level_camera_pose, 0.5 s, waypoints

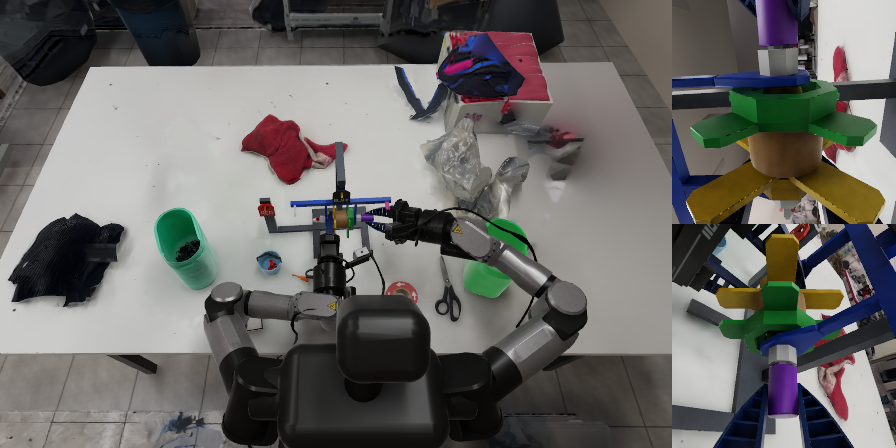R 90 1010 617, -85 38 38, -3 -74 68, 22. L -28 1007 609, 0 0 100, 0 100 0, 44. Camera 1157, -1 86 51, 100 1 0
R522753404415538538497426568022 L493752402500500600500600500044

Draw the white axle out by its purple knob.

R524752404416540536498430571000 L492752402500500600502600500020
